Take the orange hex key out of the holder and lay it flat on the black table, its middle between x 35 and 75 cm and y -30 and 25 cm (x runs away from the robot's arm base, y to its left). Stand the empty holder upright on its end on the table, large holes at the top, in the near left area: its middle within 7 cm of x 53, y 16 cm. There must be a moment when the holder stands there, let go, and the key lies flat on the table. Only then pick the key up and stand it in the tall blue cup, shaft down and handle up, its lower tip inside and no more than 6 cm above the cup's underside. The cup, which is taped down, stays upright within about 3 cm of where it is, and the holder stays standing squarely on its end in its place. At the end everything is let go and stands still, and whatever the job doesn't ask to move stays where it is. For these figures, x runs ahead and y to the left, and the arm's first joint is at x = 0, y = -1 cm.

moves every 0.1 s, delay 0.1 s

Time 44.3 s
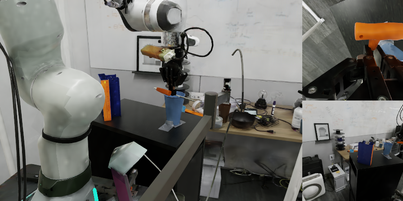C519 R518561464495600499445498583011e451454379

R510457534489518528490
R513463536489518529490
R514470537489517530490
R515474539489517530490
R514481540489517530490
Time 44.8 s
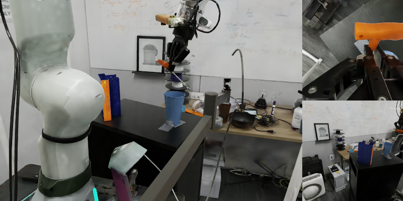C519 R517542473461592493466493594011e464457391

R513485541489516530490
R511493542489516530490
R510498542489515529490
R510504538490513525490
R510508533491511522490
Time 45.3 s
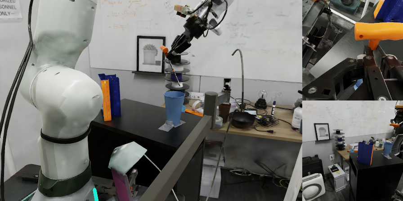C519 R515536484430571495488495599011e480467406

R511509523493507514490
R511508515495504509490
R511506509497502505490
R509504507498502503490
R508504506499502502490
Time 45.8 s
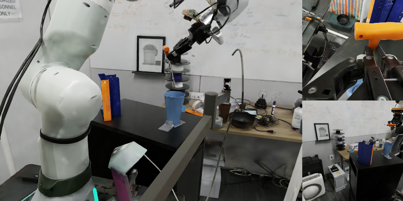C519 R516536489423563495493499600011e488474412

R508505505499502503490
R507507504499501503490
R505507503
R503505503
R500501502
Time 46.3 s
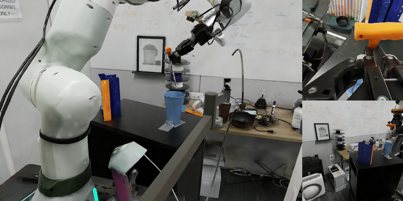C519 R518538490421561495494500600011e490476413

R499498501
R498496500
R498497499
R498499498
R498500498
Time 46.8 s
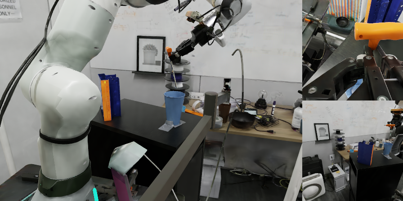C519 R518538491421561495494500600011e491477414

R498500498
R498500498
R498500498
R498500498
R499509498
R499519498499501499490
R501534499498501499490
R503547500
R504557501
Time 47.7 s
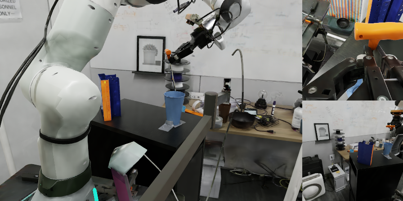C519 R517543490420560495496502600011e491478414

R504563501
R504565502501498498490
R504565502501497498490
R505558502502497497490
R505552501502497497490
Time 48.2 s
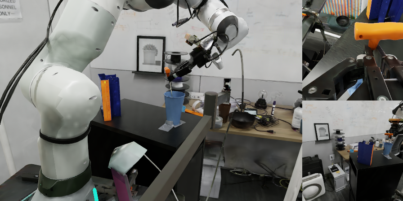C519 R517562490419559496497503600011e493481416

R506540501502497497490
R506530501502497497490
R506521501502497496490
R506515502502497496490
R506512501502497496490
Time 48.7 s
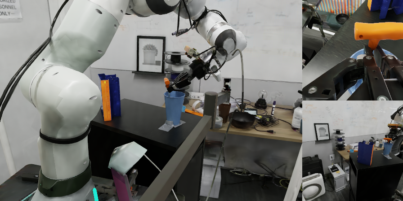C519 R517571490419559496497504600011e494483418

R506511501502497497490
R506511501502497497490
R506511501502497497490
R505510501502497497490
R503508501501498498490
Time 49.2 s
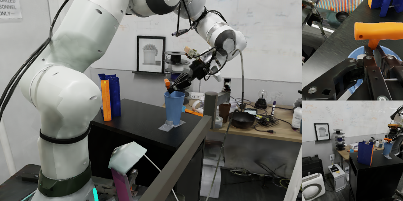C519 R518572490420560495495502600011e494483418

R502504501
R502501501
R502499501
R502499501
R502499501
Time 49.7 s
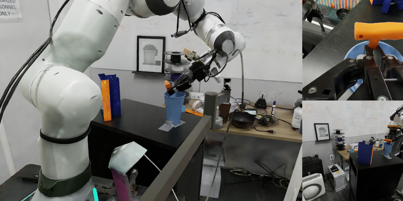C519 R518574490421561494494502600011e494484419

hold
hold
hold
hold
hold
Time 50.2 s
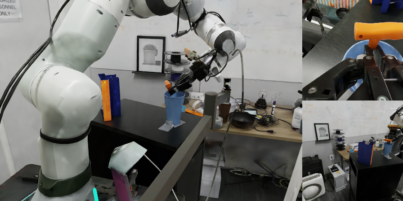C519 R519574490421562495494501600011e494484419

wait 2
R499498499
R499498499
R499498499500500500524
R499498499500500500524
R499498499500500500523
R499498499500500500514
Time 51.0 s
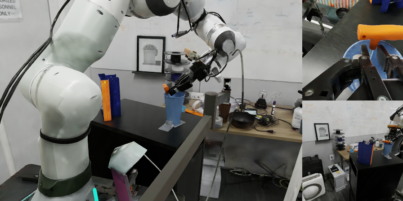C519 R519574491421562495494501600029e494484419

R499499499499500500506
R499499499
R499499499
R499498499
R499498499
hold
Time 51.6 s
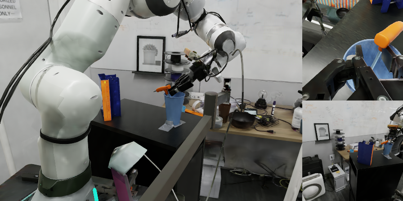C519 R519574490421561494494502600034e495484419

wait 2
R506492501
R512486501
R523476502
R533469502
R535471503
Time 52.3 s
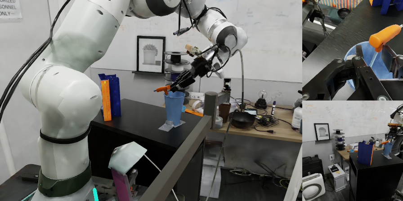C519 R522567490422562493494503600034e495485419

R535477504
R525491504
R516501505
R509507505
R505509505
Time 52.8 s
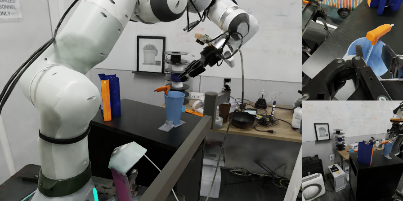C519 R530559490422562494494502600034e499488419

R504507504
R504506503
R503504503
R502503502
R501501501
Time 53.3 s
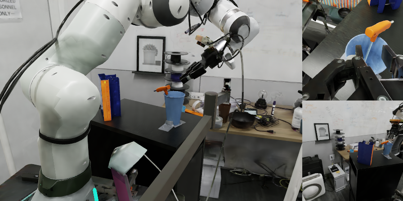C519 R530561491422562493494503600034e500491420

hold
R500498501
R499498501
R499498501
R498499501
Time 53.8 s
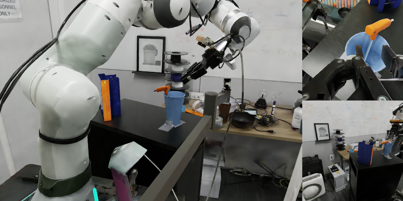C519 R531561491422562494494502600034e501491420

R498499501
hold
hold
hold
hold
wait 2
